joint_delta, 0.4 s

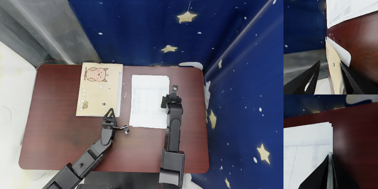R joints -14 8 -4 -85 -15 1 59, 506 -263 19, 65 8 -76, -4 -99 -14, 9. L joints 0 -11 -41 98 -71 -11 -39, 401 45 40, 97 -6 -24, -25 -1 -97, 52. Camera 211 -120 1078, 27 1 -96, 3 -100 0

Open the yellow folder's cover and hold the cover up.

R500500500500500500500496 L478496516498524600532490
